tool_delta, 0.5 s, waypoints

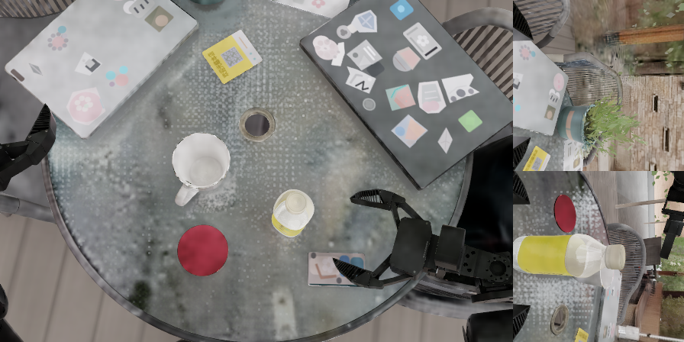R 120 786 106, -91 29 30, 32 0 95, 94. L -332 664 280, 27 27 92, 96 0 -28, 94. Camera 873, 0 97 24, 100 0 0

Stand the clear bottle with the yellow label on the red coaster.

R500500576500500500500
